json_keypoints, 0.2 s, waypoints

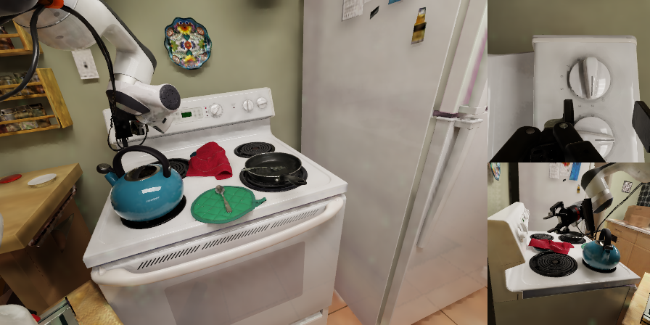R 476 499 217, 3 96 -28, 21 27 94, 50. Camera 108 -381 394, 68 59 -43, 62 -78 -9
{"arm": {"points": [472.0, 384.2, 250.6, 468.8, 489.9, 184.1, 483.4, 508.6, 249.8]}}

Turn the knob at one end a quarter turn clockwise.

{"done": true}
